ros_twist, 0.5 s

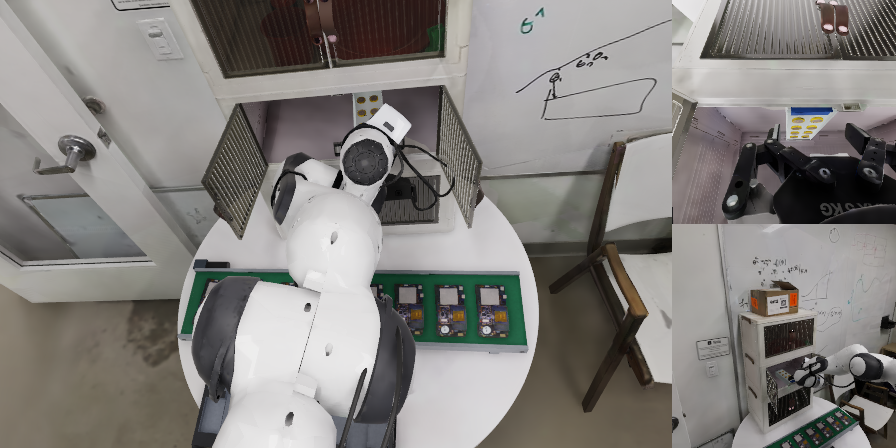R 872 -31 342, 72 10 -69, -15 99 0, 87. Camera 166 -185 1166, 50 20 -84, 14 -98 -15

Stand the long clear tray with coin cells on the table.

twist: {linear: {x: 0.018, y: 0.003, z: -0.050}, angular: {x: 0.00, y: 0.00, z: 0.00}}
gripper: {position: 0.087}
